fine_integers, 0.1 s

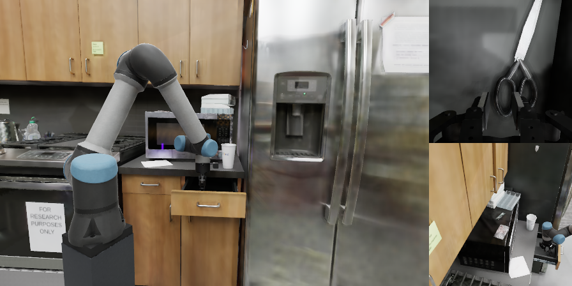R 494 -77 -93, -15 -9 -98, -86 -48 18, 24. Camera -367 -577 300, 88 45 -13, 46 -89 3
49376,-7726,-9280,25755,-15126,-1332,2426

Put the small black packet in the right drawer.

49343,-7685,-5677,25776,-15402,-1494,2436
